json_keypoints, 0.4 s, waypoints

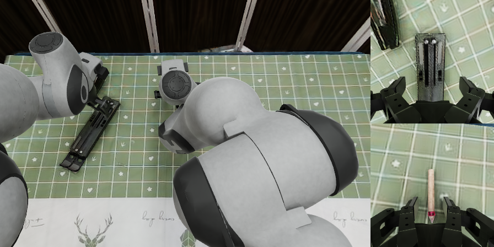R 619 28 23, 41 8 -91, 18 -98 0, 40. L 520 274 84, 0 0 -100, -39 -92 0, 85. Camera 163 -37 871, 38 3 -93, 5 -100 -1
{"right": {"points": [569.0, 18.9, 131.7, 613.2, 57.5, 22.8, 623.9, -1.5, 22.7]}, "left": {"points": [520.4, 273.4, 203.9, 499.8, 225.3, 83.8, 540.9, 321.9, 84.0]}}

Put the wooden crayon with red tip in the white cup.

{"right": {"points": [567.4, 17.1, 133.1, 614.8, 36.4, 24.1, 618.5, 16.7, 24.1]}, "left": {"points": [520.5, 273.3, 203.9, 499.8, 225.4, 83.8, 541.0, 321.9, 84.0]}}
